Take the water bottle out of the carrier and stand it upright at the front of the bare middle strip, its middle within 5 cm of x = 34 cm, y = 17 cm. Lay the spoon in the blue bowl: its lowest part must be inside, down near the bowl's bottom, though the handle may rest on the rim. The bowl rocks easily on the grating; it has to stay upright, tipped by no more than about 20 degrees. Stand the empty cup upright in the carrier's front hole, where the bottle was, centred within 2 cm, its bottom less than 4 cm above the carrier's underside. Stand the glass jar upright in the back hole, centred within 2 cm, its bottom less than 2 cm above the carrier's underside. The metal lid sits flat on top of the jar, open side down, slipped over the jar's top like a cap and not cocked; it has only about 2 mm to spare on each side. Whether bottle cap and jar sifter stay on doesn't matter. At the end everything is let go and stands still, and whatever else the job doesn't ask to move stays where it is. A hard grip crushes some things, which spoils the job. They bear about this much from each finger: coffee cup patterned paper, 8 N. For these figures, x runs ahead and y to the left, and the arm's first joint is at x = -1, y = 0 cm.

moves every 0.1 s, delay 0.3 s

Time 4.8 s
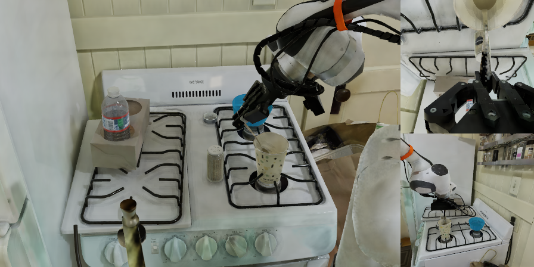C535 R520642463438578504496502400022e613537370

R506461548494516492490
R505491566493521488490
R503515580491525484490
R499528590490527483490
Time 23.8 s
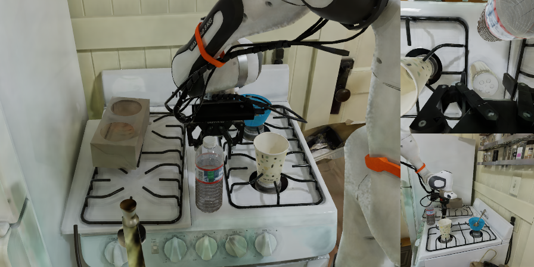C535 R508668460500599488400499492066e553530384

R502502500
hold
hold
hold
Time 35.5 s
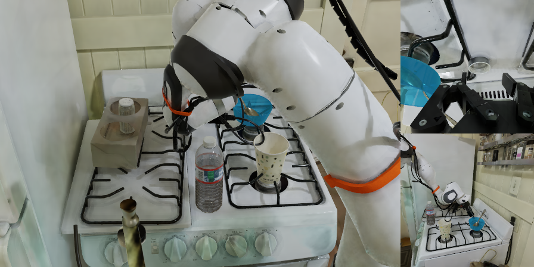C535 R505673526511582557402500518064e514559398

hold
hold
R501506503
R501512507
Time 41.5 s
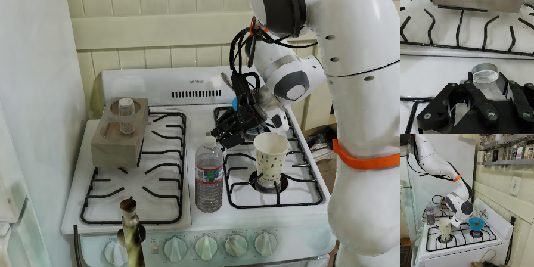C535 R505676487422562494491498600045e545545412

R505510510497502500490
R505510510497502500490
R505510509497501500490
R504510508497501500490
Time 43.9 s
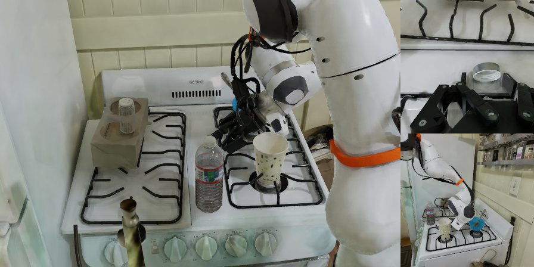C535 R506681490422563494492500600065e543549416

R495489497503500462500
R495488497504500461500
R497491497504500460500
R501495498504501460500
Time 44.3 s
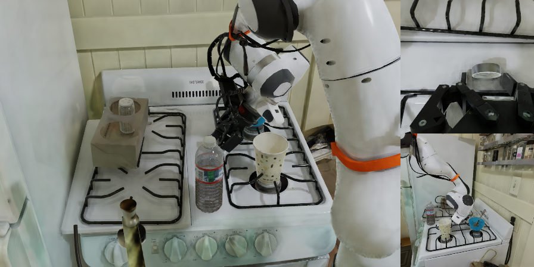C535 R506682491441581494491501600065e540546410

R505498500503501459500
R506500503504502458500
R507503508504502459500
R507504510503501460500
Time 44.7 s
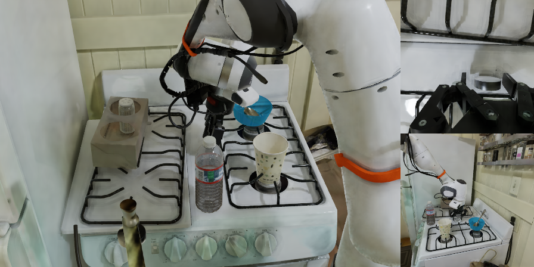C535 R504679489475597497490500600065e534543399

R507505512502501467500
R508503513502501474500
R509502513501501483500
R509499511500501489500
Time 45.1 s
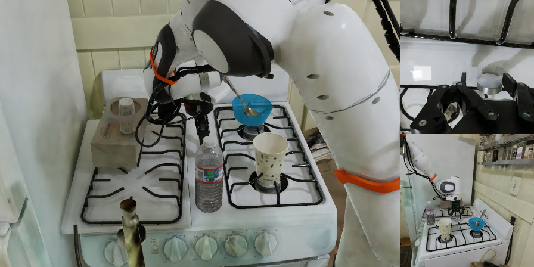C535 R503678487516599501491500600065e521548391

R508497508499501494500
R507495506499501496500
R505495503498501497500
R504496502498501497500
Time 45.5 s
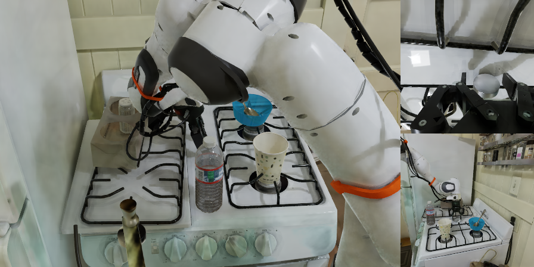C535 R503680489531595504491499600065e513555389

R503498502499500497500
R502500502
R501501501
hold
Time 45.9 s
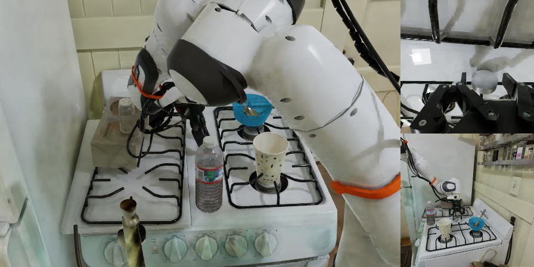C535 R505679490533594503492500600065e513556389

hold
hold
hold
hold
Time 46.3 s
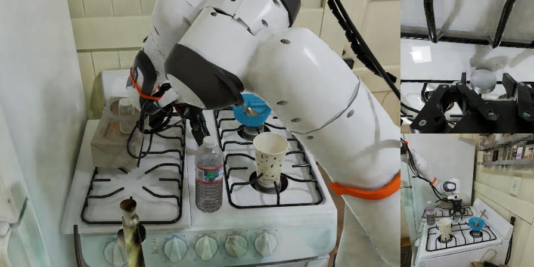C535 R505679490535594503492500600065e512557389

R500500499500500501460
R500500499499500501460
R500500499499500501460
R500500499499500501460
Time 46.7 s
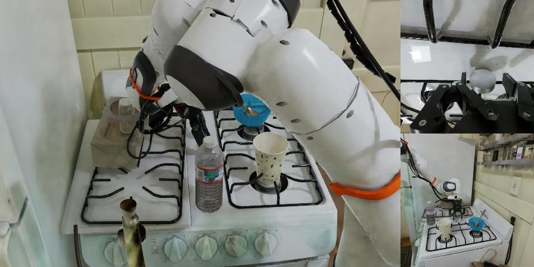C535 R505679490535594503492500600063e511558389

R500500499499500501460
R500500499500500501460
R500486499500500501460
R500472499
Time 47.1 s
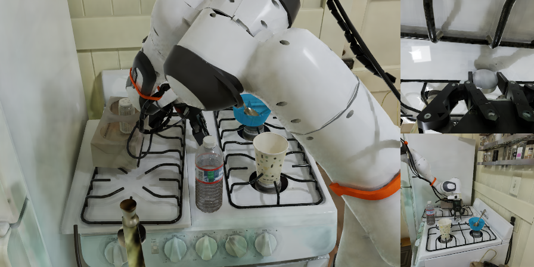C535 R505679490535594503492500600044e512558389

R490457499499500510490
R479446499498501521490
R464447498497501536490
R455452496495501548490
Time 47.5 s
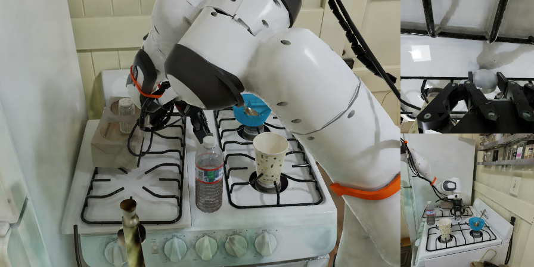C535 R506677491535594503492500600044e512557389

R450458496495501557490
R448461498496501560490
R448461500497501560490
R448461501499501559490
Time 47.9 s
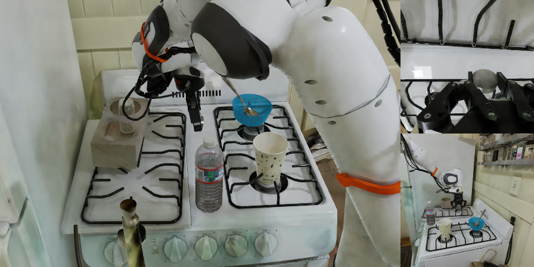C535 R498664493513599502494499600044e522547389

R449463502500502557490
R451465502499502555490
R458470502499502548490
R465475504500503541490
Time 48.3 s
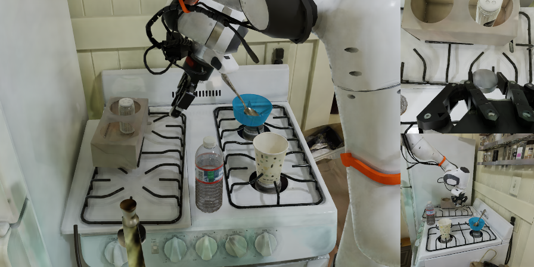C535 R480652493447585495495502600044e540538396

R475485506500503530490
R481493505500502523490
R489501504500502513490
R494505505500502507490
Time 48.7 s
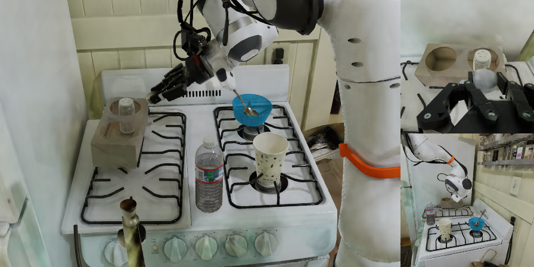C535 R467640493413549495496503600044e544539401

R498506505500502503490
R499506505
R500506505
R500506506
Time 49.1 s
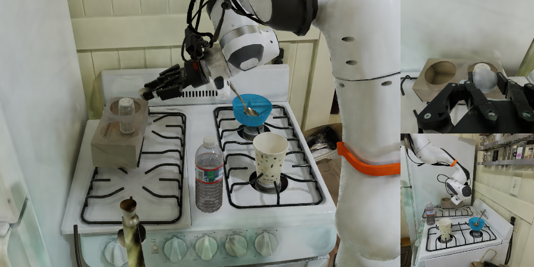C535 R463638493407536495496503600044e543540403

R501506505
R501506504
R500504502
R499501501
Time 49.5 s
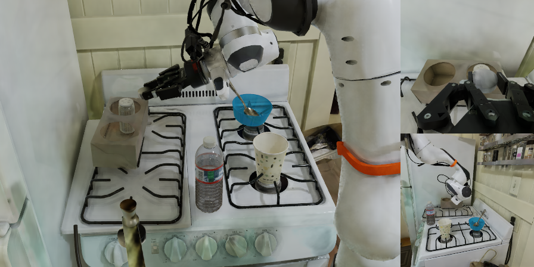C535 R463639494407535496497502600044e543541404

hold
hold
hold
hold
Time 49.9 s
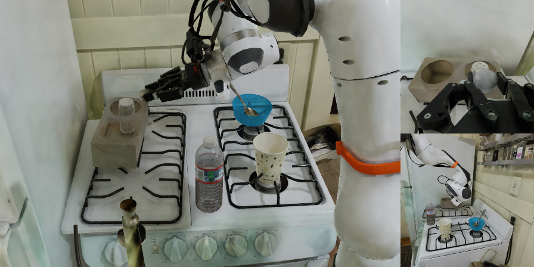C535 R463640494406535497497503600044e543541405

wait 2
R488500499
R475500499
R462500499
R455503500
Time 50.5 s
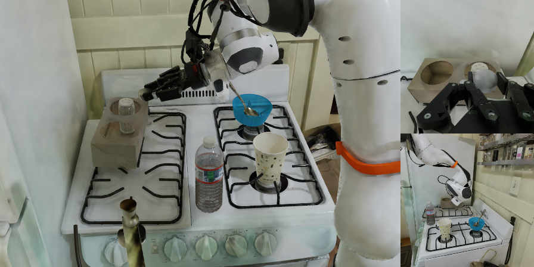C535 R463640495406535496497502600044e542542405

R462508502
R472512503499502498490
R485515504499502498490
R494516505499502498490
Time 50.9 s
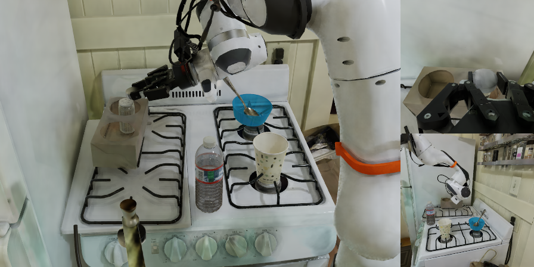C535 R453638493406533495495501600044e540543405

R498512505499502497490
R498508504
R498504504
R499502504
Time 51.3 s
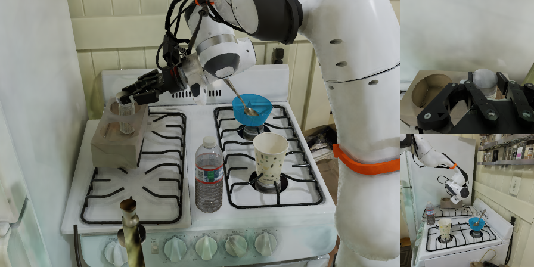C535 R448642493406533495496502600044e537545406

R499502503
R499503503
R499503502
R498502501
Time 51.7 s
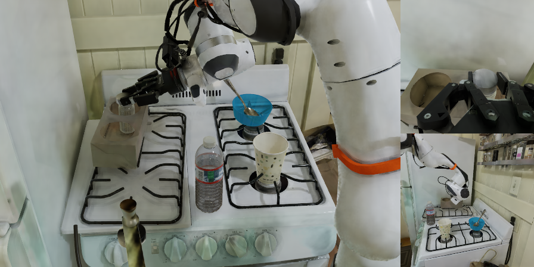C535 R448642493406533495496502600044e537546406

R498501500
hold
hold
hold
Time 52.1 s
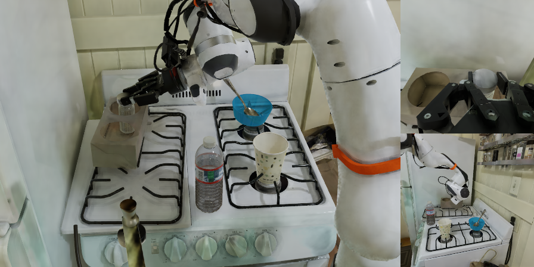C535 R448643494406535496497502600044e537546406

hold
R502500501
R502500501
R502500501
R502500501
R502503501
R501506500
R501508500
R500509500
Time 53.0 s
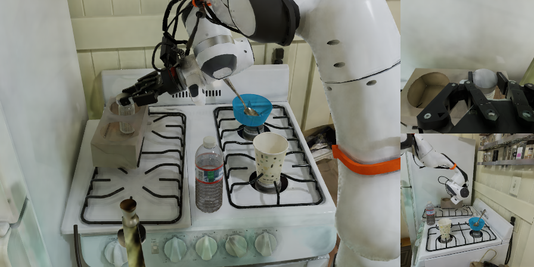C535 R448643494406535497497503600044e536546406

R500512500
R500514499
R501514499
R501514499
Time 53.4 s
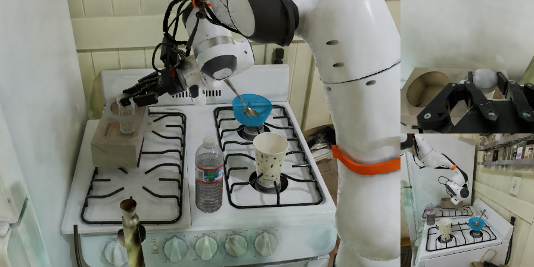C535 R448644494406535497498503600044e536546406

R501514499
R501514499
R501514499
R500509499
R500504499
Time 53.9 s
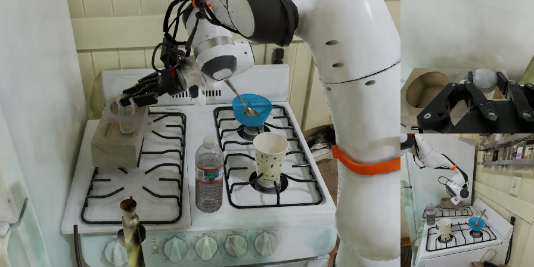C535 R448644494406535497498504600044e536546407

R501504498
R501504498
R501504498
R501504499
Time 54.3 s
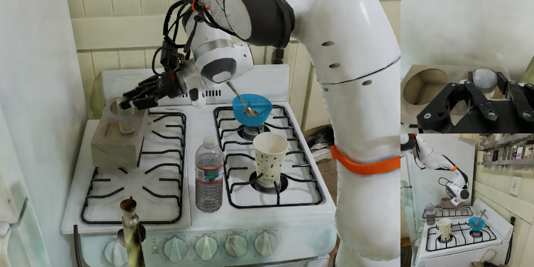C535 R448646495406535497498503600044e535547407

R501504499
R501504499
R501504499
R500504499
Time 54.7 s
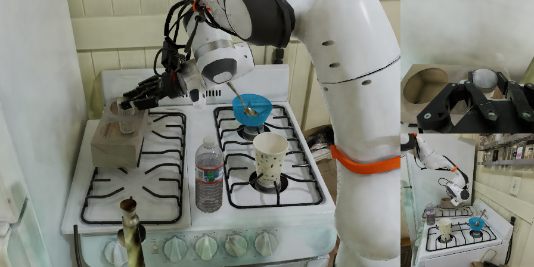C535 R448646495406534496497502600044e535547408

R500504499
R500504499500500500522
R500504499500500500522
R500504499500500499522
R500499499500500500514
R502483501500500501505
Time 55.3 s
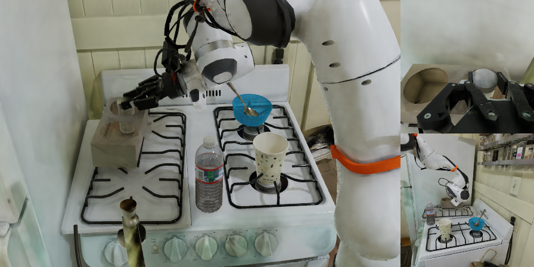C535 R448646495406534496497502600044e535547408

R506474500
R516466501
R526460500
R543457496499500500521
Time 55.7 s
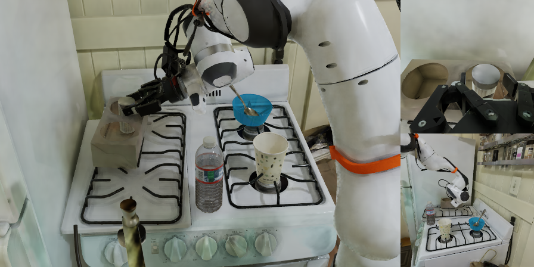C535 R448649494406535496497503600066e535548409

R556456492498500500521
R572456479498499501518
R584456469497498501508
R592463459497497502500
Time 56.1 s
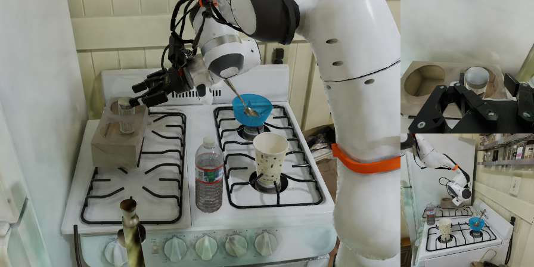C535 R454643497407536497497500600074e539545407

R596470454498497503500
R597478451499497503500
R596483450499497503500
R594485450499497503500
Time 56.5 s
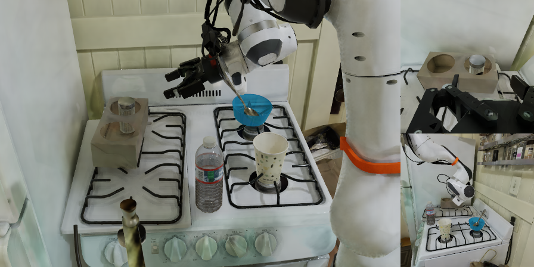C535 R477636494407537496496501600087e551538403

R593485451500497503500
R592485453500497503500
R591485454500496503500
R588495457500496503500
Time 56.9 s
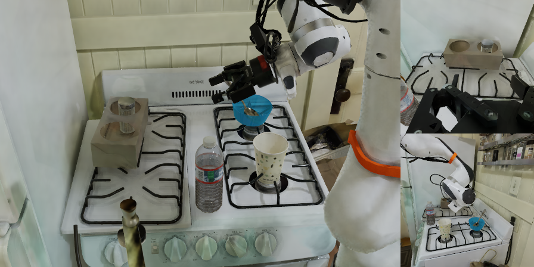C535 R507634484407537494494501600087e564532397

R585506459501497503500
R568534466500497502500
R553559472
R536574479498497500500
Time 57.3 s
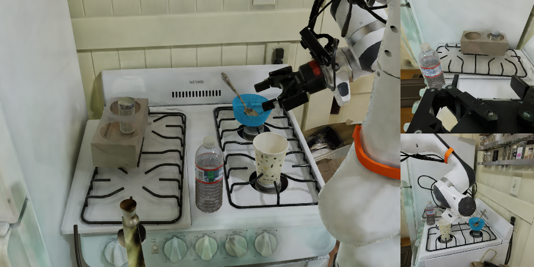C535 R535634474407535491491500600087e573531394

R526581483498496500500
R517566491498496500500
R512548498498497501500
R508525503
